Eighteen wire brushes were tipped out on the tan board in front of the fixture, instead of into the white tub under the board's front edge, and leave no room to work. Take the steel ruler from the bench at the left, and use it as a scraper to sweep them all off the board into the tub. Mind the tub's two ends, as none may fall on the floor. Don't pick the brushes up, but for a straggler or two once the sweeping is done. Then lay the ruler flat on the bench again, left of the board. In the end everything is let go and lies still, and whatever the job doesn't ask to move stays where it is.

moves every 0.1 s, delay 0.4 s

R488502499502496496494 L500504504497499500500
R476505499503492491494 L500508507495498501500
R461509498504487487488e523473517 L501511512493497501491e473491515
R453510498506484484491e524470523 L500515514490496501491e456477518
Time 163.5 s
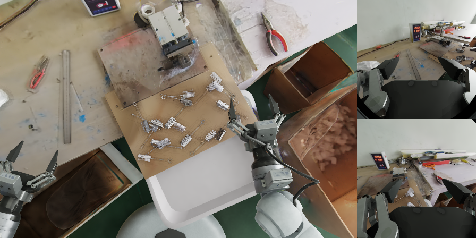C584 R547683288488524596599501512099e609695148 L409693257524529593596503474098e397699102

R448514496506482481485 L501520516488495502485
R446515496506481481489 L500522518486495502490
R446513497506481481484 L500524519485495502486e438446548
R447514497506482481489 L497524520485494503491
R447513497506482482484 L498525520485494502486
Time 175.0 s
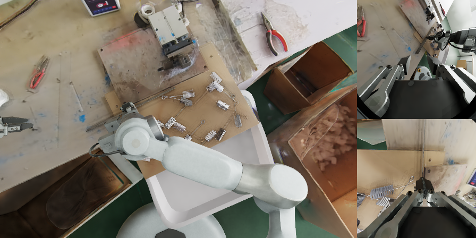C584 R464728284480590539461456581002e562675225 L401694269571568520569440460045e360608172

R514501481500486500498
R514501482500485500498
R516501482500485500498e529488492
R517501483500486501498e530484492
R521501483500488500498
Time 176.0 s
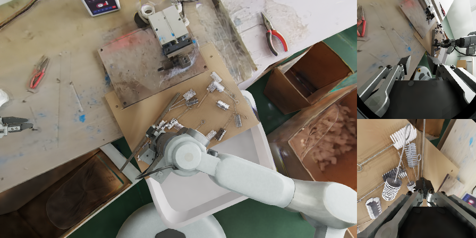C584 R479729266463589526428455553002e591670215 L401694269571568520569440460045e360608172

R525501474499506500498
R520501475500509500498
R513501474500510500498
R510501474499512500498
R508501474499513500498
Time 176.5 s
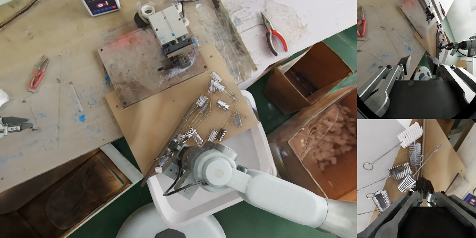C584 R494729256462589525427454552002e606665204 L401694269571568520569440460045e360608172

R508501474500513500498
R508501474500513501498
R508501474499512501498
R511502475499511500498
R510503475498511501498e487561454
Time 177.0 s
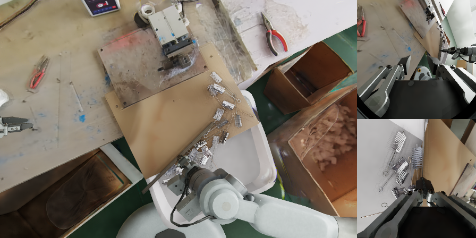C584 R502729245469589534441454567002e612667196 L401694269571568520569440460045e360608172

R516504478498507502498
R524505483499502502498
R523496493
R514485498
R503468507
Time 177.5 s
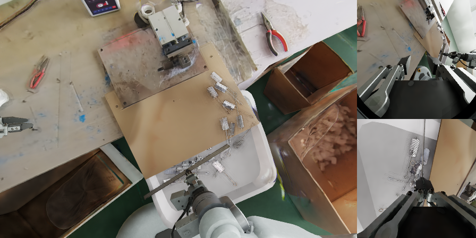C584 R509731234477589539456455577002e611682183 L401694269571568520569440460045e360608172

R499457513
R495458515
R496467512
R499483506
R501494503
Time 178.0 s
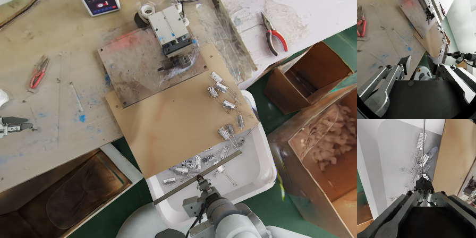C584 R516724232477590537456456579002e617678176 L401694269571568520569440460045e360608172

hold
hold
hold
R501500514
R502501529
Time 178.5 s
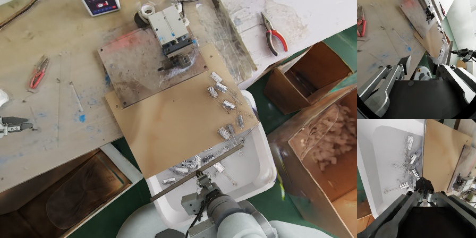C584 R515713236476589539457454578002e616672185 L401694269571568520569440460045e360608172

R503502551501502501498
R503502563502503501498e494490520
R505503570502503501498e493486525
R507503571
R506504571500503500498
R505504572501503501498
R506504571501503501498e483489528
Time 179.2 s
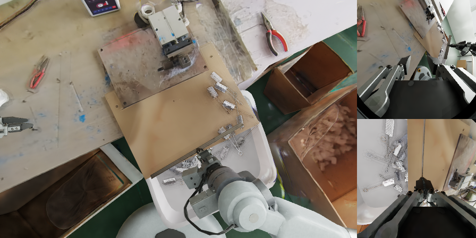C584 R516714255476588540458453578002e613671191 L401694269571568520569440460045e360608172

R507505570501503501498e482485529
R508503571501503500498
R506505569500503500498
R505509558
R506513547501503500498e480493519
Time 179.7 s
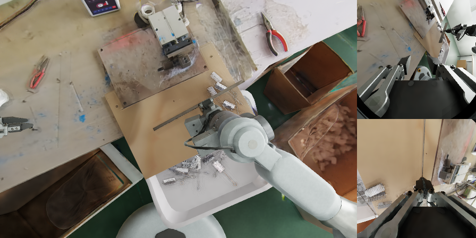C584 R518716290476587543461451578002e605668204 L401694269571568520569440460045e360608172

R505523526e490498508
R504529510
R504525495
R505516487
R509508481500502500498
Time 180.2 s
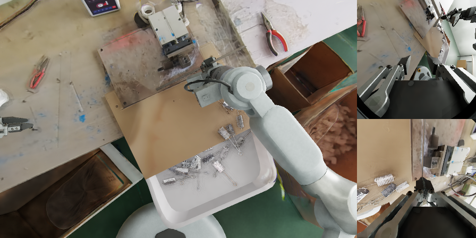C584 R520719318477586545463449578002e594665215 L401694269571568520569440460045e360608172

R510507475500504500498
R508506474500507501498
R506504475500510501498
R504501476501512500498
R503501475501513500498
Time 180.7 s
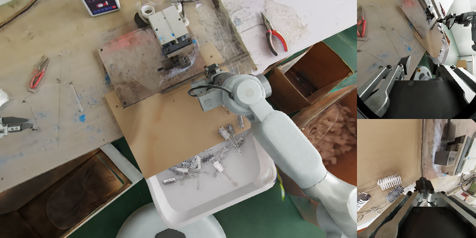C584 R524728314479587545466450580002e597668211 L401694269571568520569440460045e360608172

R500501474502512501498
R500502474502512501498
R500501472502510500498
R496502468502509502498
R494503462501506504498
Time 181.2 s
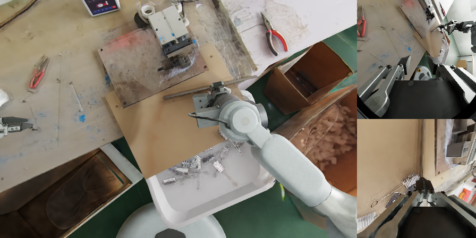C584 R528729302489586550485449585002e602672204 L401694269571568520569440460045e360608172

R496502459501503503498
R498501457
R496501456501499502498
R497501457
R500501458501498500498
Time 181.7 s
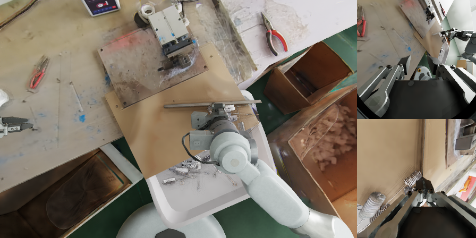C584 R530729288498583555498445583002e596693190 L401694269571568520569440460045e360608172

R500501462500494500498
R500501466498491500498
R503500471498489499498
R503500474498487499498e515494474
R503501475498486499498e516490475
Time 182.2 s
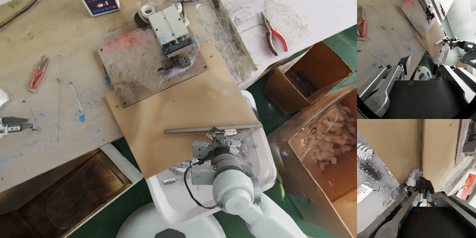C584 R530729268495582557496443582002e598701172 L401694269571568520569440460045e360608172

R503501476498487500498
R505503475498488499498
R507505474497489499498
R509506470497493499498e528467480
R513504468498497498498e530461479
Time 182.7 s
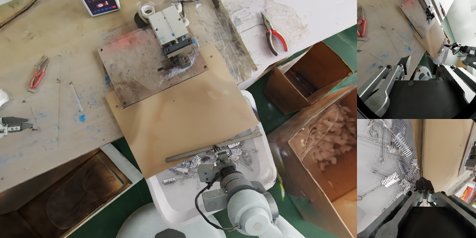C584 R530729254484584552478446581002e607696160 L401694269571568520569440460045e360608172

R512503465497497498498
R510501465497497499498
R508492478499498499498
R504484489499498499498
R500469503e507487517
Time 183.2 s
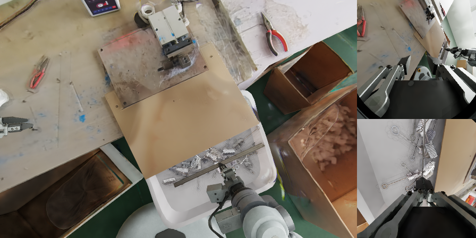C584 R535732239479587545466451580002e619682150 L401694269571568520569440460045e360608172

R498458512e506488529
R499460514
R498468511
R498483507e503491513
R498493504e504490506
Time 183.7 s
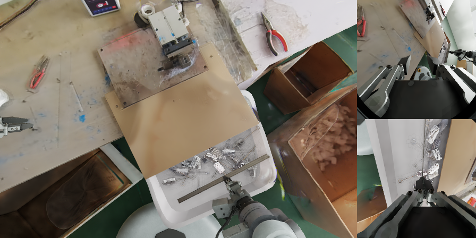C584 R537724231478589540463454581002e625672148 L401694269571568520569440460045e360608172

hold
hold
hold
R486501507501497501498
R473502512502495502498
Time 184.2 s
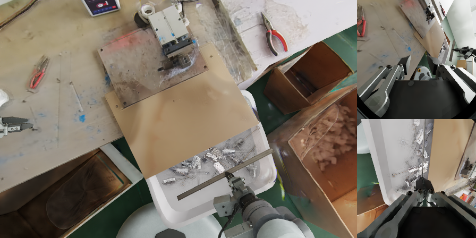C584 R536714235479588542463453580002e625669157 L401694269571568520569440460045e360608172

R456503518502492504498e482521540
R447504522502489504498e479518547
R443505526503488504498
R441506527503488504498
R440506527503488505498e469513544
R440506527503488505498e471505543
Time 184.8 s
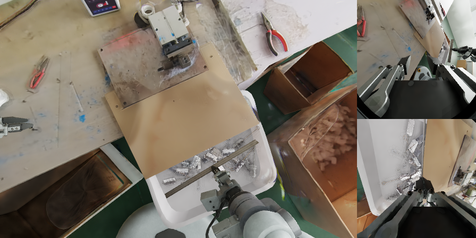C584 R524714240472586542457449575002e620677167 L401694269571568520569440460045e360608172

R442507527503488503498
R441507527503488504498
R440506528503489504498e465502536
R442507529503489504498e466497535
R442506529504488504498
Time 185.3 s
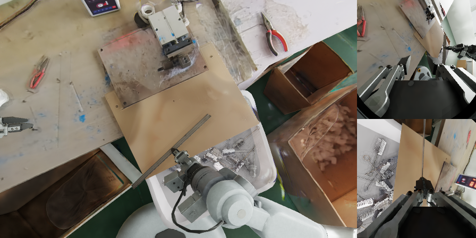C584 R493716253456581539447441561002e604685190 L401694269571568520569440460045e360608172

R443508528503489503498
R442507528503489503498
R441506529503489504498
R442507530503489504498
R443508530503490504498
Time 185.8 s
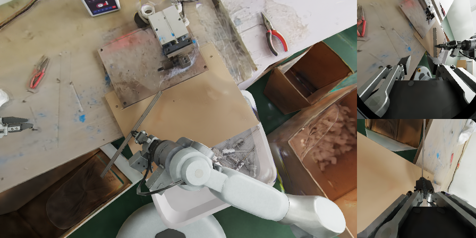C584 R462718266441574533440433544002e585687206 L401694269571568520569440460045e360608172

R444508530503490503498e454481526
R445509529503489503498e453475526
R454515526502492502498
R462523522501495501498
R475527514
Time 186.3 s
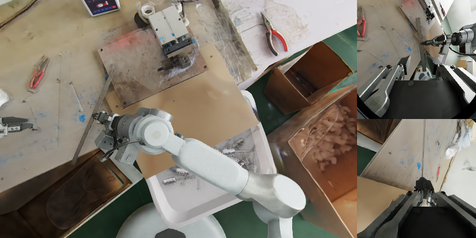C584 R431720279429566524439425526002e562686218 L401694269571568520569440460045e360608172

R486525509e483483509
R495516504e495484509
R501507504
hold
hold
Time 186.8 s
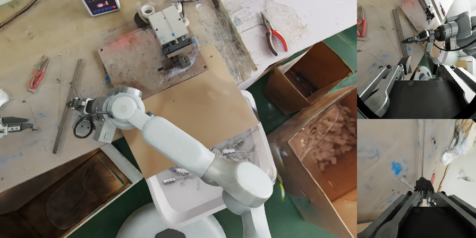C584 R410727288424562517440422517002e543679224 L401694269571568520569440460045e360608172

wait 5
R500498499500499500514
R501497499500499500511
R508497499500500500512
R515499497500500500505
R521493496500500500513e525494503
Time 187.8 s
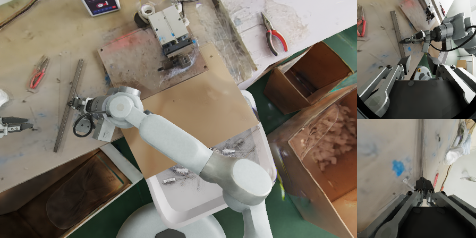C584 R409730289424563517439423516003e542675226 L401694269571568520569440460045e360608172

R523488493500500500511e529491503
R525471494501500499530
R527460492500500499524
R526451493501499501538
R527451493501499501526
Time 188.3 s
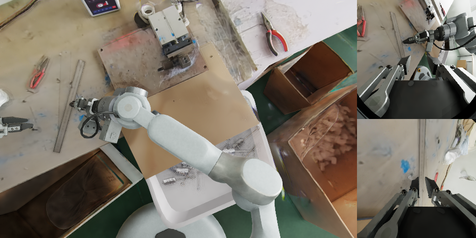C584 R415727288424563517439422517021e549674227 L401694269571568520569440460045e360608172

R521463494501500500526
R514472496501500500514
R507488496500500500507e509490501
R504496500e505493501
R502501500
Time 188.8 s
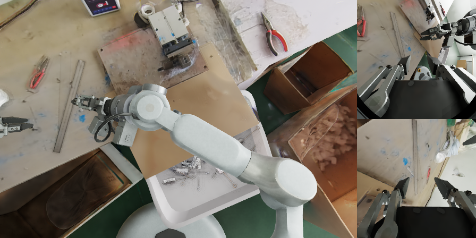C584 R429708285424563517439423517069e564667228 L401694269571568520569440460045e360608172

hold
hold
hold
hold
hold
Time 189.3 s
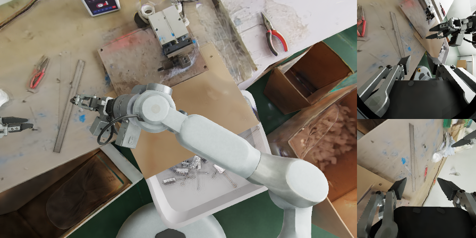C584 R431703284424563517439422517079e567664228 L401694269571568520569440460045e360608172

hold
hold
hold
hold
hold
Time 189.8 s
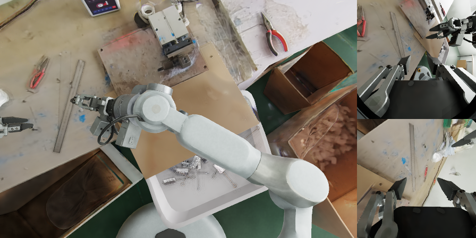C584 R431703284424563517439422517079e567664228 L401694269571568520569440460045e360608172

hold
hold
hold
hold
hold
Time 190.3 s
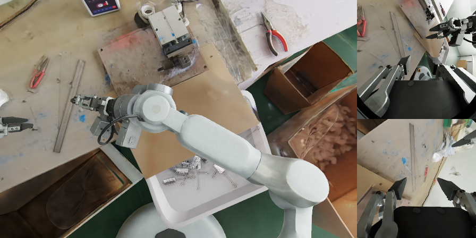C584 R431703284424563517439422517079e567664228 L401694269571568520569440460045e360608172

done
